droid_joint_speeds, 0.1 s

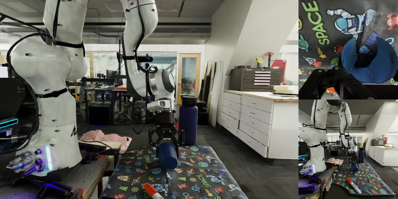R joints -8 15 28 -149 -59 138 156, 372 68 34, 6 -47 -88, 99 12 0, 72. Camera 343 -540 318, -7 99 -12, 100 7 2

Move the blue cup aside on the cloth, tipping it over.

[0.02, 0.07, 0.01, 0.05, -0.02, -0.05, 0.03, 0.58]
